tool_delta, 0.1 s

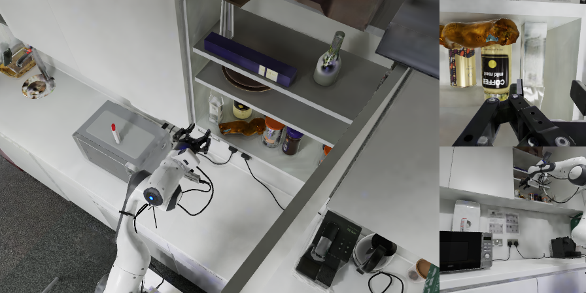R -61 1091 763, 40 20 89, -91 1 41, 59. Camera 1862, 1 85 53, 100 -1 0

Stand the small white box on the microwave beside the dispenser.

R499495505500501501501
